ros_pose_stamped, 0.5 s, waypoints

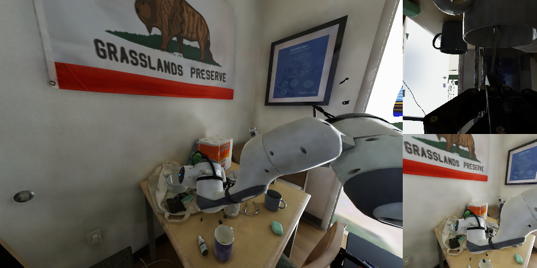R 611 50 178, -15 -90 -41, 99 -16 -2, 4. Camera 259 574 591, 77 -60 -22, -61 -79 2
pose: {position: {x: 0.6114, y: 0.0499, z: 0.1780}, orientation: {x: 0.635, y: 0.549, z: -0.418, w: 0.346}}
gripper: {position: 0.0035}

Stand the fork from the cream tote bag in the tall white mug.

pose: {position: {x: 0.6177, y: 0.0519, z: 0.1451}, orientation: {x: 0.649, y: 0.545, z: -0.407, w: 0.341}}
gripper: {position: 0.0000}
